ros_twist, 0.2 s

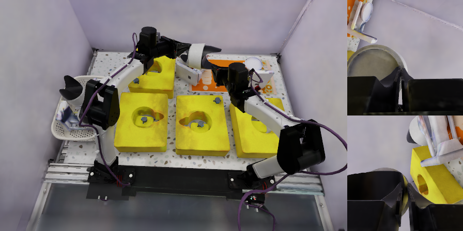R 439 -135 225, 92 11 -37, -37 -1 -93, 9. L 503 -9 289, 59 -78 -22, 37 2 93, 3. Camera -165 18 893, 47 3 -88, 4 -100 -1

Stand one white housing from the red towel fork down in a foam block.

right_twist: {linear: {x: 0.000, y: -0.003, z: -0.003}, angular: {x: 0.00, y: -0.01, z: -0.03}}
right_gripper: {position: 0.036}
left_twist: {linear: {x: 0.001, y: 0.002, z: 0.004}, angular: {x: -0.01, y: -0.01, z: 0.01}}
left_gripper: {position: 0.000}
